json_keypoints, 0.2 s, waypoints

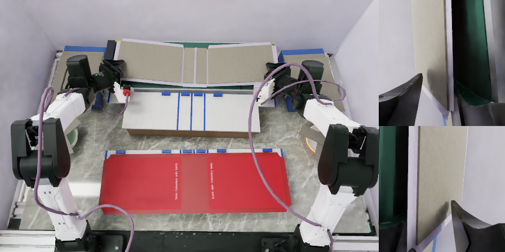R 571 -258 124, 65 63 -42, 42 17 89, 39. L 576 250 124, 62 -67 -41, -42 16 -89, 39. Camera 6 6 914, 41 1 -91, 2 -100 0
{"right": {"points": [492.8, -332.9, 174.7, 558.8, -262.5, 97.6, 583.5, -252.7, 150.1]}, "left": {"points": [501.6, 330.8, 173.7, 563.4, 255.0, 98.1, 588.4, 245.9, 150.7]}}

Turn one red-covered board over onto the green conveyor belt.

{"right": {"points": [490.6, -332.3, 195.4, 554.9, -268.5, 108.5, 587.7, -255.8, 173.4]}, "left": {"points": [497.9, 334.4, 194.6, 559.4, 267.3, 108.1, 592.7, 254.9, 173.0]}}
